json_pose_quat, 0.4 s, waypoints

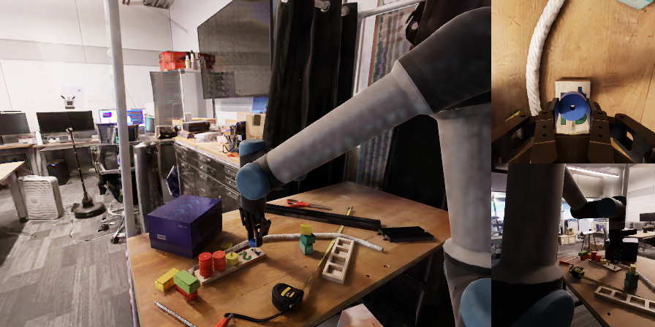R 535 -3 62, 0 -1 -100, -99 16 0, 33. Camera 48 473 471, 71 -66 -24, -68 -73 -3
{"arm": {"position": [0.535, -0.003, 0.062], "rotation": [0.002, 0.647, -0.762, 0.001], "gripper": 0.033}}

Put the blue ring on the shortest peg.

{"arm": {"position": [0.533, -0.003, 0.049], "gripper": 0.000}}
